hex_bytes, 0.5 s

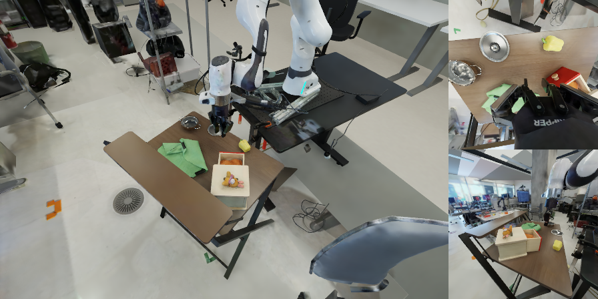R -18 777 773, 0 99 -12, 71 -8 -70, 43. Camera 895, 0 76 65, 100 0 0

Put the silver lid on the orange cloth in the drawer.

C4A3C39067C47CA1BA81A
